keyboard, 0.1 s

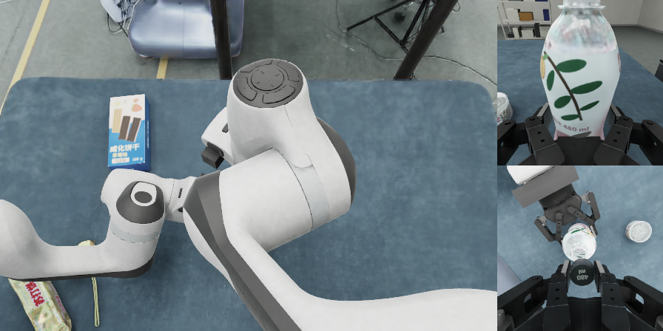R 17 608 210, 0 100 -1, 55 0 84, 28. L 10 786 209, 93 34 -13, -13 -1 -99, 66. Camera 867, -1 92 40, 100 1 0

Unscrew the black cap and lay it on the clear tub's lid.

R> d8 f2 w15 x28 L> a1 z19
